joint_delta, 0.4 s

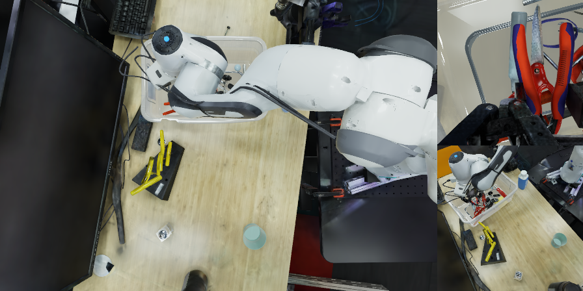R joints -17 45 -6 -89 8 133 -103, 652 -258 83, 1 0 -100, -97 26 -1, 42. Camera 544 3 1029, 0 -5 -100, -100 2 -1

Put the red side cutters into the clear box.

R500528500525498502503526
